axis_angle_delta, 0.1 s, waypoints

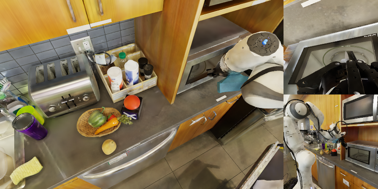R 507 -132 234, 32 -40 -86, 60 79 -14, 0. Camera 337 463 769, 46 -38 -81, -64 -77 0

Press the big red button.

position: 0.7 5.8 -0.9; rotation: -0.03 0.62 0.78 1.5; gripper: 0.0
